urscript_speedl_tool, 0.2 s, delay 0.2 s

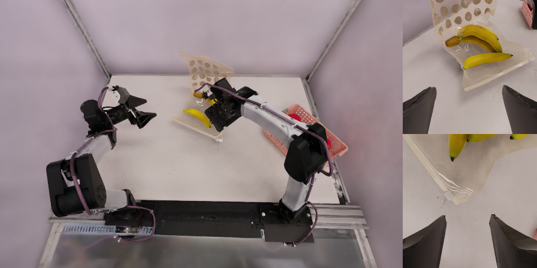R 86 711 456, -20 91 36, 78 -8 62, 52. L -215 622 487, 81 1 58, 58 -1 -81, 80. Camera 838, 0 87 50, 100 1 0

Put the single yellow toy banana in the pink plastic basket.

speedl(in_tool([0.058, 0.008, 0.077, 0.03, 0.02, -0.03]), a=5) # right
rq_move(103) # right
speedl(in_tool([0.000, 0.000, 0.000, 0.00, 0.00, 0.00]), a=5) # left
rq_move(19) # left
